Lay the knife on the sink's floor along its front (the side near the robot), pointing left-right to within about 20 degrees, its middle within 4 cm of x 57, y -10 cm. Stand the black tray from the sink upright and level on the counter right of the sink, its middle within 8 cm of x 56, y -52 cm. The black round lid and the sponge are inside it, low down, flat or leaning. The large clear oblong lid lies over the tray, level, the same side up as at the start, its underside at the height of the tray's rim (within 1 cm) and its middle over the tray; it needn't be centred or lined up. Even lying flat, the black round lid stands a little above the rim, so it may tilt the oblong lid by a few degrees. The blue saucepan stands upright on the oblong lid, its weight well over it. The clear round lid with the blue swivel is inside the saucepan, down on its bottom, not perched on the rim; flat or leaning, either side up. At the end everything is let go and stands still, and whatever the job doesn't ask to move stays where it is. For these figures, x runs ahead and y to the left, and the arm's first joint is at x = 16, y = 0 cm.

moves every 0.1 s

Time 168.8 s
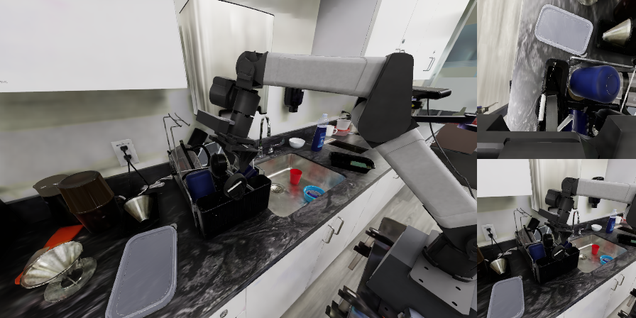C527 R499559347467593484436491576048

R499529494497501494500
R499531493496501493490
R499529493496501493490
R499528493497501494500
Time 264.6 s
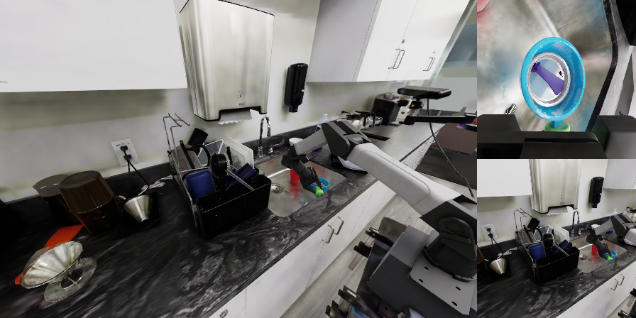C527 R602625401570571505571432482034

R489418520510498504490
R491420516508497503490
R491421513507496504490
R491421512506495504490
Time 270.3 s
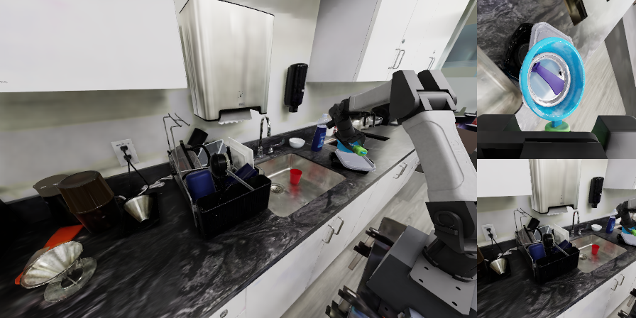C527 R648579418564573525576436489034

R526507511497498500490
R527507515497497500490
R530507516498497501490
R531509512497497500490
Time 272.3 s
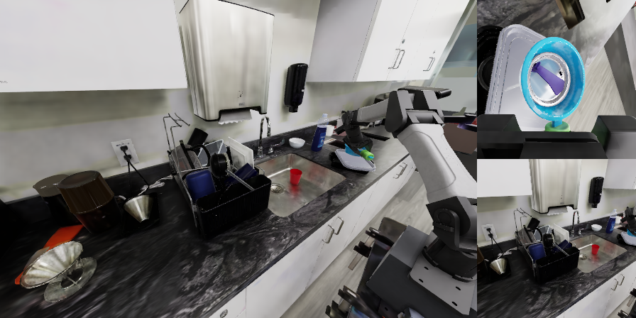C527 R667589428564571527576436489034

R498516492495499501490
R498515493495499501490
R498515492495499501490
R498514493495499501490
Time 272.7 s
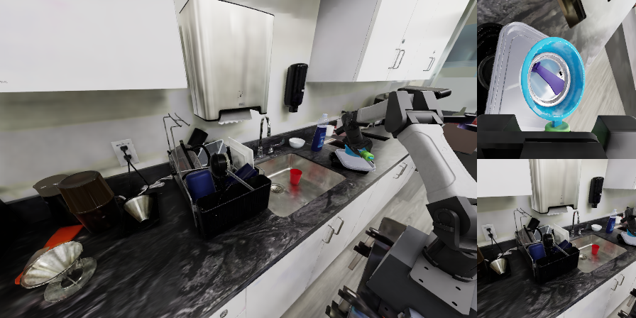C527 R666591427564572527576436490034

R498513493496499501531
R498509496497499501531
R499505498498500501529
R499502500499500501508
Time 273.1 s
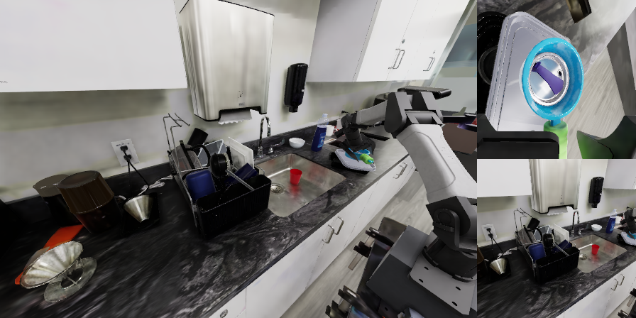C527 R666593426564573524576436493066

R499502500
R500500502
R500497503
R500497503
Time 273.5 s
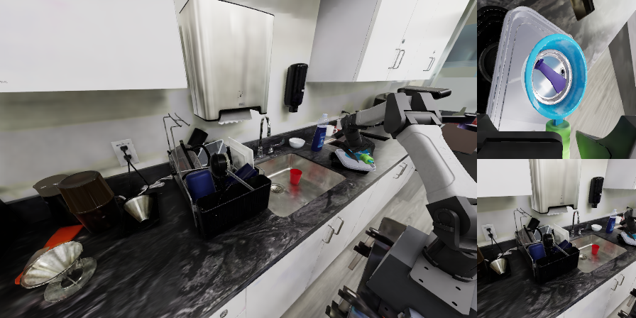C527 R666594425563574524577436494063

R500497503
R500498502
hold
hold
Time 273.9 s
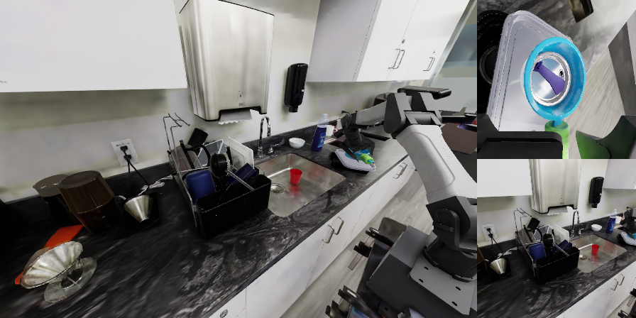C527 R666593426563574524577436493063

hold
R499498499
R497497499
R492492497
R488487495
R483480494
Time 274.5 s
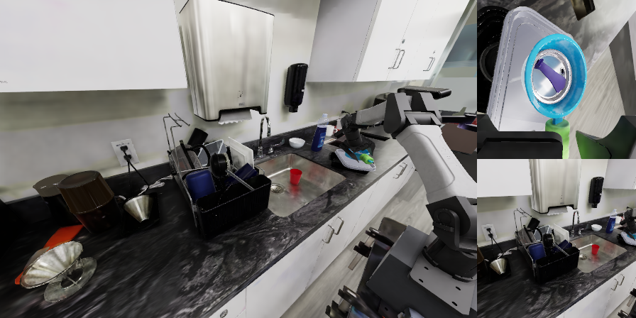C527 R666594425563574523577437494063

R480473492
R475465492503500499500
R472456495506500498500
R473456495506500497500
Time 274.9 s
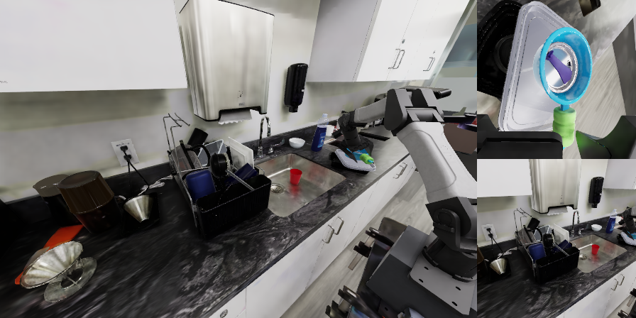C527 R660591422561576521578438496063

R477461493506501497500
R482469491504501497500
R486476490503502497500
R488477491503501497500
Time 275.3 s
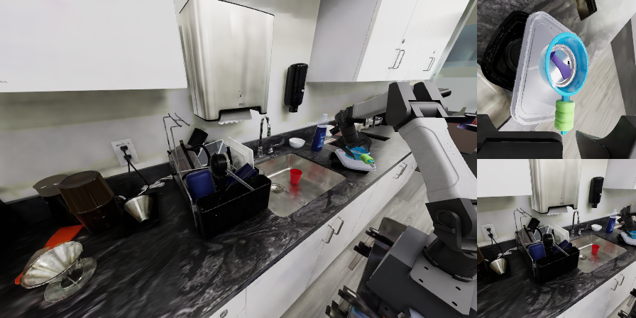C527 R655587420562576522578438495063

R488477492504501497500
R488475493504501497500
R488473495505501497500
R488474496505501497500
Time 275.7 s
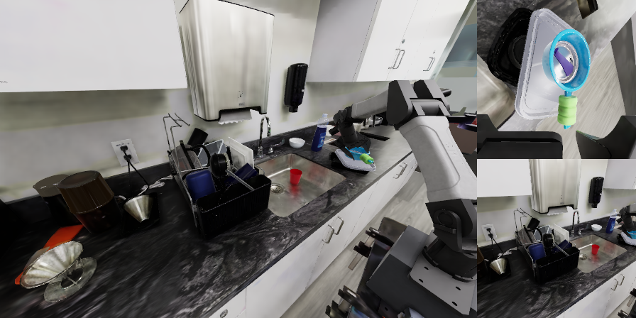C527 R653587419562575522578438495063

R489475495504501497500
R491477495504501497500
R493478495504501497500
R494478496504500497500
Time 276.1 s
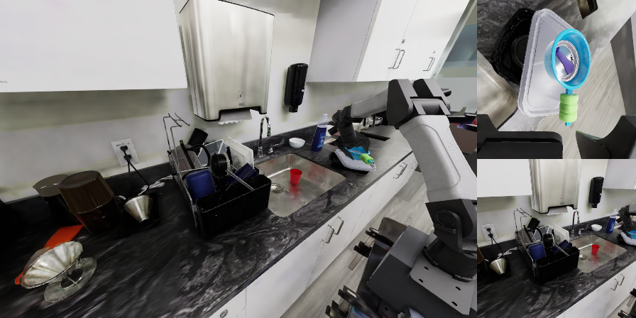C527 R652586418562575521578437495063

R495477497504500497500
R495477498504500497500
R495476499504500497500
R496478500504500498500
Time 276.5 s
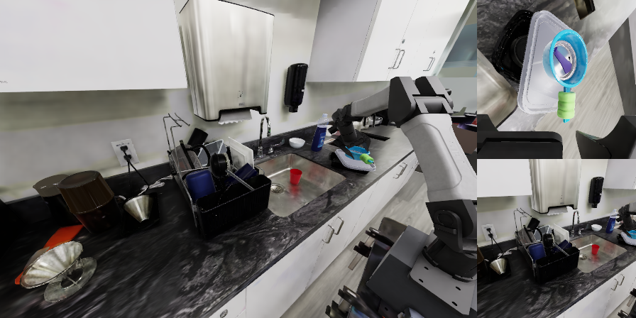C527 R651583418563574523577436494063

R498485500503500499500
R500494498
R500502498
R500505498
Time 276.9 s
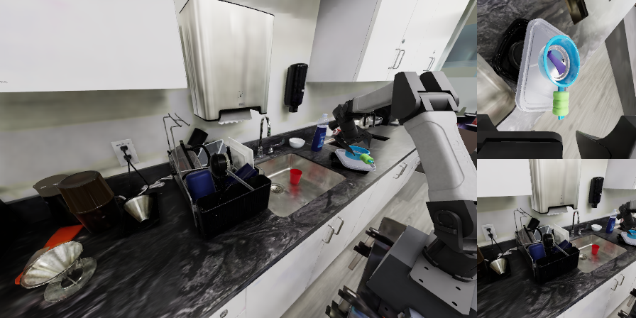C527 R650579418564573525576436493063

R500504499
R500504500
R500503500
R500503500
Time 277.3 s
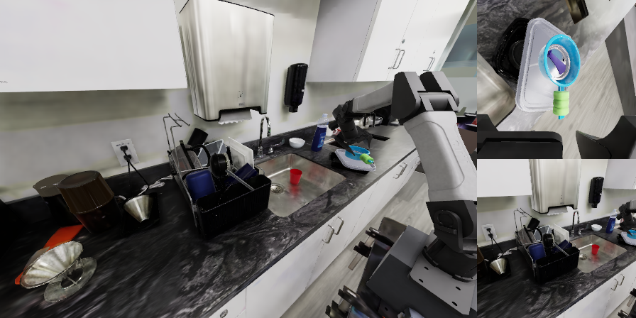C527 R650580418564573524576436493063

R500503500
R500503500
R500503500
R500503500
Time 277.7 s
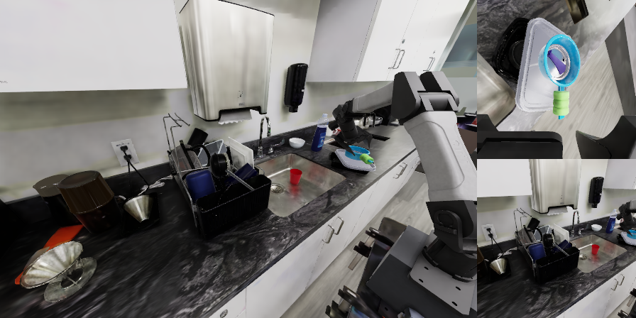C527 R650580418564573524576436493063

R500502500
R500502500
R500502500
R500502500
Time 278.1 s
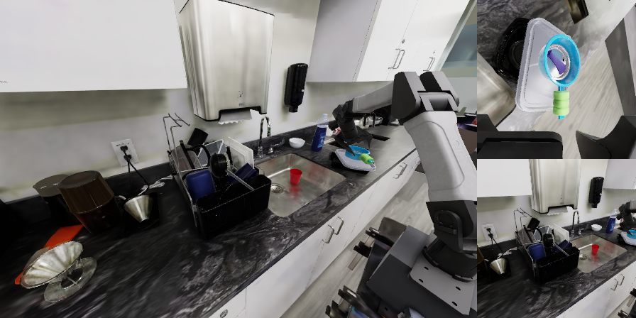C527 R650580418564573524576436493063

R500502500
R500502500
R500502500
R500502500
R500502500
R500502500
R500502501
R499502501
R499502501
done
